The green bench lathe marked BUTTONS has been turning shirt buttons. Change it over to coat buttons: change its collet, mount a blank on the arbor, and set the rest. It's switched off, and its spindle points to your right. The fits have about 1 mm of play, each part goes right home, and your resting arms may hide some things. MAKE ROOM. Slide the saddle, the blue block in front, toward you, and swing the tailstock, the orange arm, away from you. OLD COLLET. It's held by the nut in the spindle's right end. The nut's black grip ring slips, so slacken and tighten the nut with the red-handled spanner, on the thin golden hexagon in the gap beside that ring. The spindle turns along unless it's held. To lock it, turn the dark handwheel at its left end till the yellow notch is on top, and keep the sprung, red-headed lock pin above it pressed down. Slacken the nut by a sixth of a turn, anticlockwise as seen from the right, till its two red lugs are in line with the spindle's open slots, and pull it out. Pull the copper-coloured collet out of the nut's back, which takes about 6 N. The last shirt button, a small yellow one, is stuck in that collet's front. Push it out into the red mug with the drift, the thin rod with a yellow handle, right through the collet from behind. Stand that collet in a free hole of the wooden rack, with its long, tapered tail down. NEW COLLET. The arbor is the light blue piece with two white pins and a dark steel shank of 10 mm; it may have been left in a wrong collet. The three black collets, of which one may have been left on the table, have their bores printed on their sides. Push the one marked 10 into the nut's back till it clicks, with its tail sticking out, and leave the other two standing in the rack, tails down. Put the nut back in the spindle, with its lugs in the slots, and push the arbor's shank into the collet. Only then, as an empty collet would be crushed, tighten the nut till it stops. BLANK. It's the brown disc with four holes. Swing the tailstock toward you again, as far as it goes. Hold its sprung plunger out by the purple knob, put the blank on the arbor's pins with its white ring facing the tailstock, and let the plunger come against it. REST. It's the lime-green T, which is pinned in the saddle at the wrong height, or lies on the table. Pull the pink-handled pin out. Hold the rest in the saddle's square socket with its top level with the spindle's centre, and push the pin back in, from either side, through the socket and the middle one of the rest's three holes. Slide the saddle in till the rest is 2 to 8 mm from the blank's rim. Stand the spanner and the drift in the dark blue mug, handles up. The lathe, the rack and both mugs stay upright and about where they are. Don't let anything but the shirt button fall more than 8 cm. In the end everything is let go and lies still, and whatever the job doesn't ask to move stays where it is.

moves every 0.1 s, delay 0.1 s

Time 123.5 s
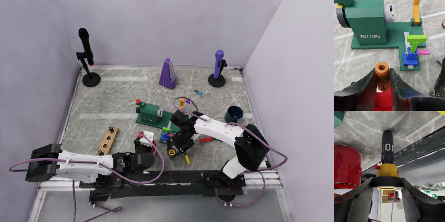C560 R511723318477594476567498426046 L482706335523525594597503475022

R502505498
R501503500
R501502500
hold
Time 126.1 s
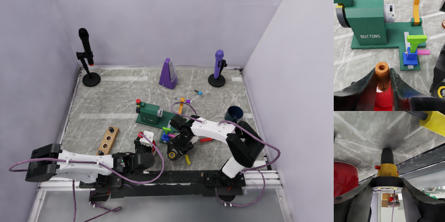C560 R512732317479594475567495426046 L482706335523525594597503475022

R512513504504500492490
R512513504504500492490
R513515505504500491490
R515518505505500490490
R515518505505500490490
R515517505505500490490
R515517505505500490490
R515517505505500490490
R515517505505500490490
R515517505505500490490
R515517505505500490490
R515517505505500490490
R515517505505500490490
R511512504504499493490
R507507503503498496490
R503502502502497499490
R499498501501496502490
R499490501501496502490
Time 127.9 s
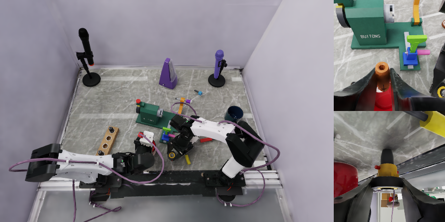C560 R512732317479594474568495427046 L482706335523525594597503475022

R499483501501497501490
R499471501
R497459503
R501450504506495503490
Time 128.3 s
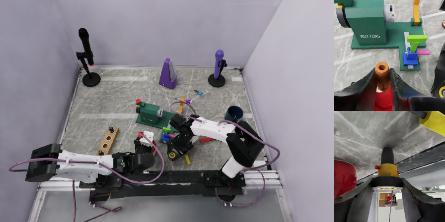C560 R512730317480594474569495428046 L482706335523525594597503475022

R506445504510492504490
R511456505515487504490
R514470509519484502490
R515484512522481501490
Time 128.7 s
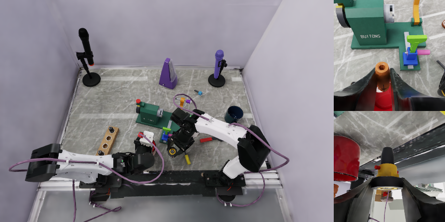C560 R512718318477595479574503433046 L482706335523525594597503475022

R514490515524480501490
R513490517526479503490
R512490518527479504490
R511493518527479504490
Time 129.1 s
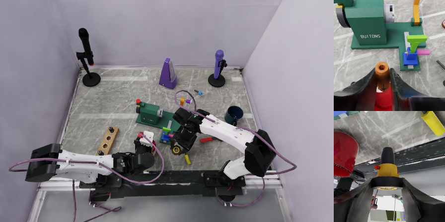C560 R516716320479597491584514448046 L482706335523525594597503475022

R511494519527479504490
R509494521527479504490
R508493522528479504490
R507492524529479505490
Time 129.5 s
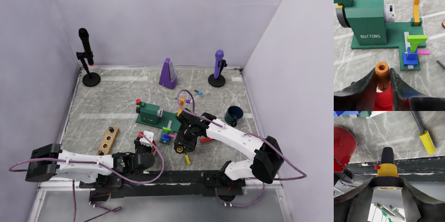C560 R520716322475597504592525469046 L482706335523525594597503475022

R506492525529479505490
R505491527529480505490
R503490530529480505490
R501490531530480506490
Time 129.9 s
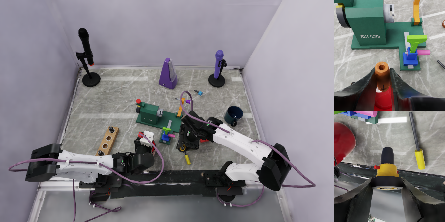C560 R523716325469594517595532493046 L482706335523525594597503475022

R500489532530480506490
R498488532531480506490
R496485534531480506490
R494485535531480507490
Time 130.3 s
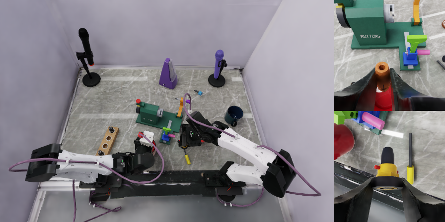C560 R525717330462588528592534518046 L482706335523525594597503475022

R493484535531480507490
R491483535531479508490
R488481535531478509490
R486479536532478509490
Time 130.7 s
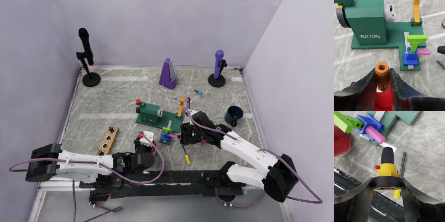C560 R526718336454581536586531540046 L482706335523525594597503475022

R485477536532478509490
R484476536532477510490
R483475537533477510490
R482475538533477510490
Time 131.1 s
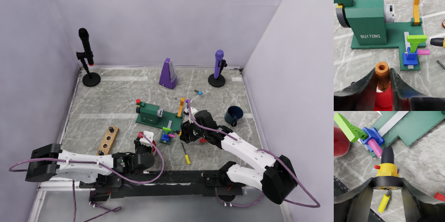C560 R525718343443571541575525561046 L482706335523525594597503475022

R481477537533477509490
R481476536532477509490
R482475536533477509490
R482474536533477509490
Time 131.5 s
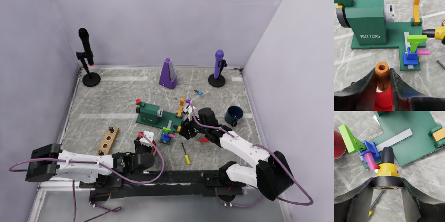C560 R523718351431560541560515578046 L482706335523525594597503475022

R483473535534476509490
R483474533534476509490
R484473532534476509490
R483478529532479509490
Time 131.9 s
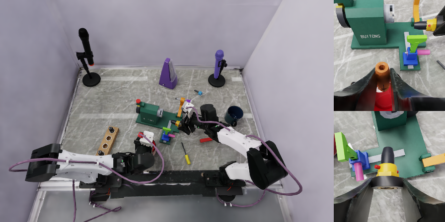C560 R521719359421549537543502590046 L482706335523525594597503475022

R483482526528482508490
R483483523525486508490
R486482520522489507490
R486478518519493506490
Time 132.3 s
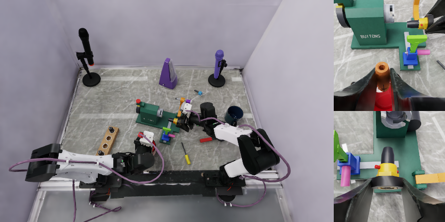C560 R518721363414541530529491595046 L482706335523525594597503475022

R486477516516495506490
R486476514514497505490
R486476514513498505490
R484476513512498505490
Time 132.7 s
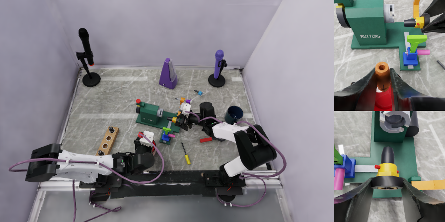C560 R516721365413538530527486595046 L482706335523525594597503475022

R484476514512498504490
R486476515511499504490
R489475516511500504490
R491473518511501504490
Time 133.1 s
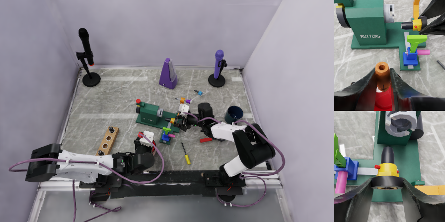C560 R514722364412538528524486596046 L482706335523525594597503475022

R491473518511501504490
R492474518511501504490
R492475517511501504490
R493477515510501504490
R495484510508501503490
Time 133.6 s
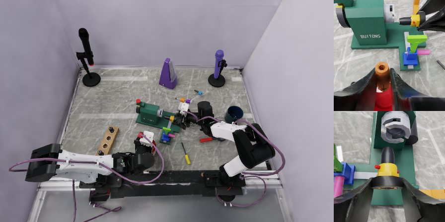C560 R513719367411535530525482595046 L482706335523525594597503475022

R498491506505500502490
R499495502
R500498501
hold
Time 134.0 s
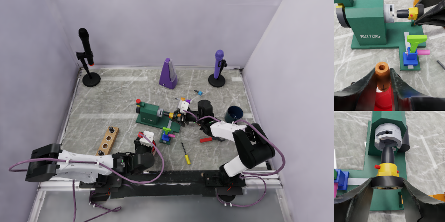C560 R512716369411531532525477594046 L482706335523525594597503475022

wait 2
R499500500499500499490
R497501501498499499490
R495501501497499498490
R494505499496499497490
R494510497495499497490
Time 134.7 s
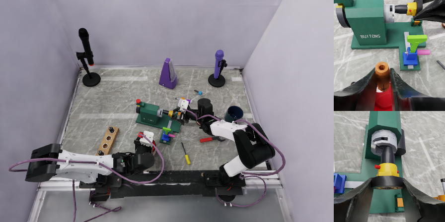C560 R510713370410530532525475594046 L482706335523525594597503475022

R495513496495499496490
R494513496495499497490
R492510497496499497490
R493508496497499498490
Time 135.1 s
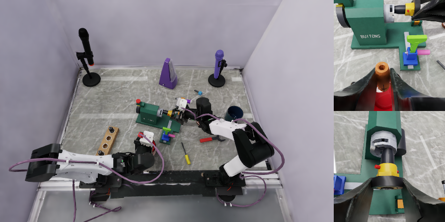C560 R510714371411532532525477594046 L482706335523525594597503475022

R493506496497499499490
R493504495
R493504495
R493504495
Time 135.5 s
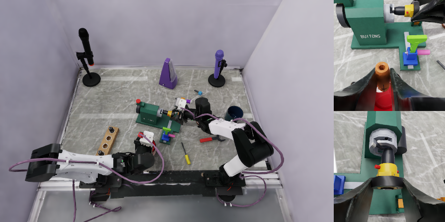C560 R510715371412533532526477594046 L482707335523525594597503475022

R494504495498498500490
R494503495498497500490
R494501495499497500490
R494501495499497500490
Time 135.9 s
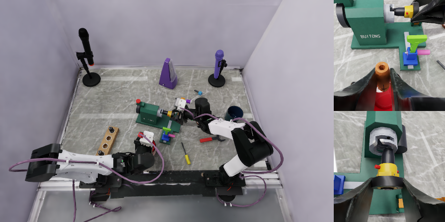C560 R510716371412534533526478594046 L482707335523525594597503475022

R494501495499497500490
R494501495499497501490
R494500495499497501490
R494500495499497501490
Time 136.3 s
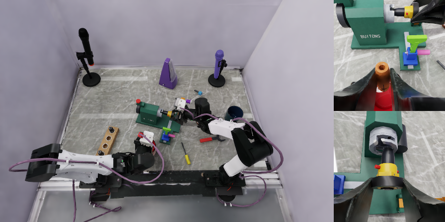C560 R510716371412535533526478594046 L482707335523525594597503475022

R494500495499497501490
R494500495499497501490
R497499494499497501490
R501500493498497501490
R501499493498497501490
R503500492497497501490
R506500492496497502490
R506500491496497502490
R507500493491497503490
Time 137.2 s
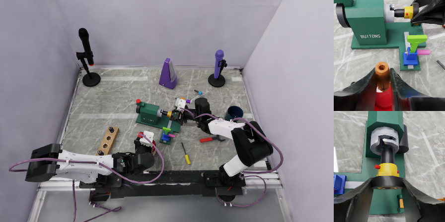C560 R509716370411534531525479594046 L482707335523525594597503475022

R507500494485499503490
R508501496480500504490
R507502497477500505490
R507506495474500505490
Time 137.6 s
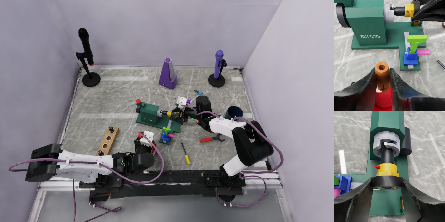C560 R509714370410533527524487596046 L482707335523525594597503475022

R506509493472499505490
R506508492472499505490
R506507492472499505490
R506507492472499505490
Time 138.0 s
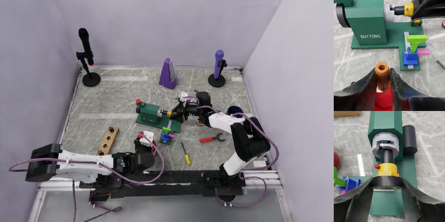C560 R509714371408533520524507597046 L482707335523525594597503475022

R506506492471499505490
R506506491477500503490
R507506490483500502490
R506506490488500501490
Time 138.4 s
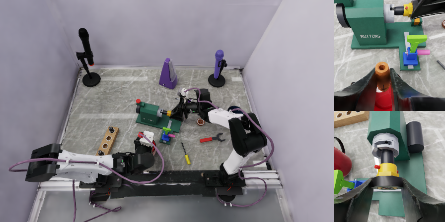C560 R509715371407533514523526594046 L482707335523525594597503475022

R505505492491499501490
R505505493492500500490
R504506494493500500490
R505505495493500500490
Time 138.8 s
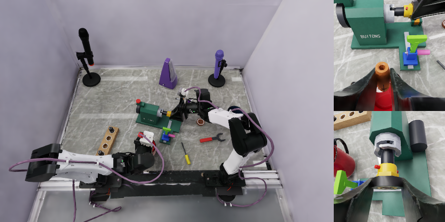C560 R509715371406532513523529593046 L482707335523525594597503475022

R506506495493500500490
R506506495494500500490
R506506495494500500490
R505505495494500500490
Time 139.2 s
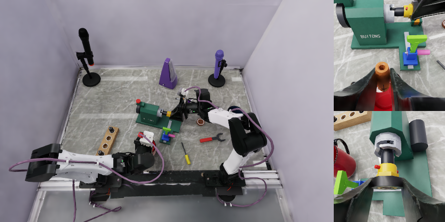C560 R509715370406532513523530593046 L482707335523525594597503475022

R504505496495500500490
R503504497496500500490
R502503497
R501502498
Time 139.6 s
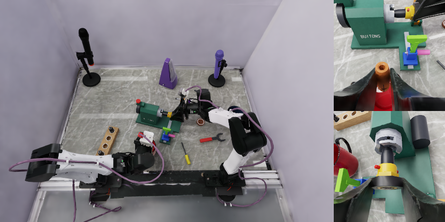C560 R510716370406533511523534591046 L482707335523525594597503475022

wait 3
R499501500
R497501500
R496501500
R494501501
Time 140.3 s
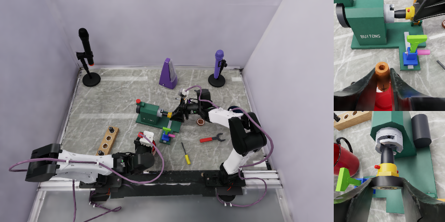C560 R510716369406533511523535591046 L482707335523525594597503475022

R494501503
R493500503
R491498504
R490496505503501501490
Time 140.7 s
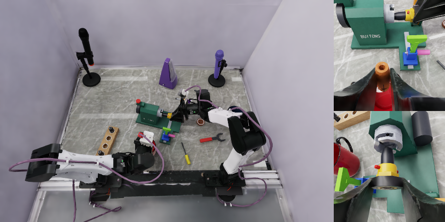C560 R509717369406533510523538590046 L482707335523525594597503475022

R490496506504501501490
R488496506504501501490
R488497506504501501490
R489496507504502500490
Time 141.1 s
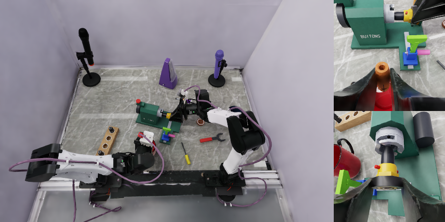C560 R508717369406532510522539589046 L482707335523525594597503475022

R489497507504502500490
R488497508504502500490
R486497508504501500490
R485497508504501500490
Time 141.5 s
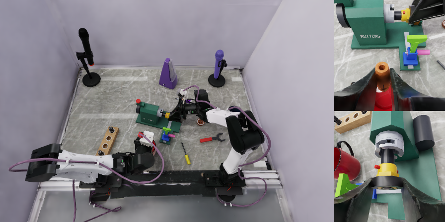C560 R507717370406532510523538590046 L482707335523525594597503475022

R484497508503501499490
R483497507503501499490
R483497507503501499490
R485498506503501499490
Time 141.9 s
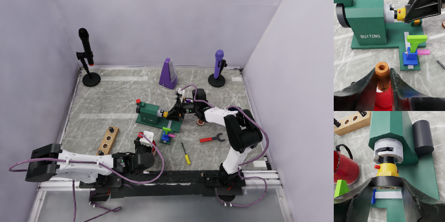C560 R504716371406531510522538590046 L482707335523525594597503475022

R485499505503501499490
R485498505503501500490
R486497505503501500490
R485496505504501500490
